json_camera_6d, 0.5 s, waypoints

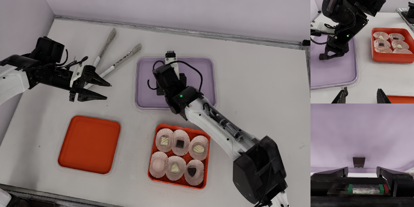R 52 -96 807, -3 -42 91, -100 5 -1, 51. L -155 -38 650, 92 26 30, -14 92 -36, 35. Camera 758, -1 -37 -93
{"right": {"position": [0.052, -0.096, 0.807], "rotation": [0.045, 0.906, 0.421, -0.998, 0.055, -0.011], "gripper": 0.051}, "left": {"position": [-0.155, -0.038, 0.650], "rotation": [0.371, -0.288, -0.883, -0.141, 0.922, -0.360], "gripper": 0.035}}

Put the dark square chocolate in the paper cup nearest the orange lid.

{"right": {"position": [0.057, -0.109, 0.838], "rotation": [0.059, 0.910, 0.411, -0.997, 0.070, -0.012], "gripper": 0.050}, "left": {"position": [-0.155, -0.038, 0.650], "rotation": [0.370, -0.287, -0.884, -0.142, 0.923, -0.359], "gripper": 0.035}}
